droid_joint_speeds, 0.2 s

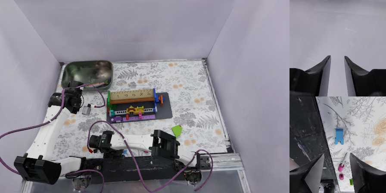R joints 79 127 106 -68 -1 -6, 76 84 51, -1 0 -100, 100 -7 -1, 51. L joints -10 78 76 -70 -37 96, 291 386 253, 35 55 -76, -94 24 -25, 26. Camera -81 -27 966, 48 -3 -88, -4 -100 1

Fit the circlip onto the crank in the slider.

[-0.04, 0.06, -0.10, 0.17, 0.00, -0.03, 0.44, 0.00, 0.00, 0.00, 0.01, 0.00, 0.00, 0.73]
